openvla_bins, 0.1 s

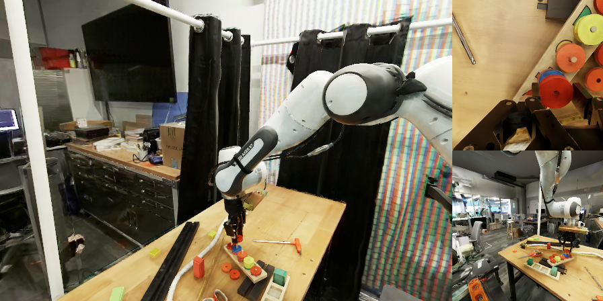R 44 327 824, 11 98 17, -49 20 -85, 36. Camera 606, -1 -97 -25

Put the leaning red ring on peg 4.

128 128 128 128 128 128 0
